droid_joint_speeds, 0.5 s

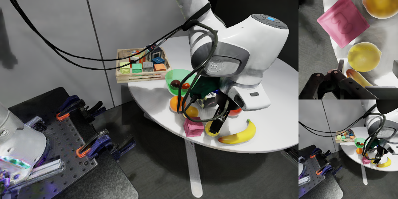R joints -6 43 -24 -108 31 146 26, 542 -317 56, 2 -1 -100, 97 23 1, 80. Camera 155 -388 493, 47 53 -71, 75 -66 0

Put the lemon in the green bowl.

[-0.02, 0.08, 0.03, 0.02, 0.01, 0.01, 0.00, 0.10]
